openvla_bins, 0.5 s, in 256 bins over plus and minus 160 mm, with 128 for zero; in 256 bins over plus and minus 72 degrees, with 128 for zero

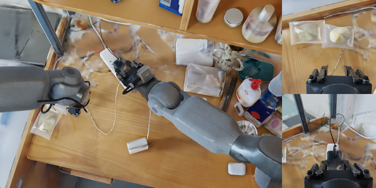R -74 -100 1349, -49 -36 79, 76 -62 18, 38. L -201 43 1300, -5 22 97, 43 -87 22, 44. Camera 1332, 0 -28 -96

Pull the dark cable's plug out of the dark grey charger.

128 128 128 128 128 128 0 114 126 164 129 124 134 124
